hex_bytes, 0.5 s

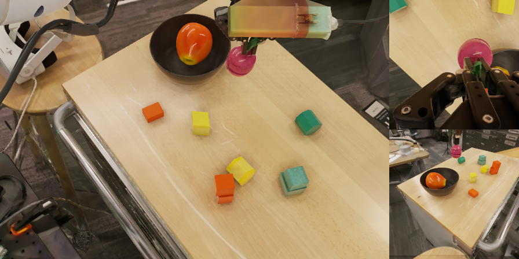R 94 552 464, -2 100 3, -100 -2 -4, 13. Camera 726, 0 88 48, 100 0 0

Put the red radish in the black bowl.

658A0A7C67F680A808FF6
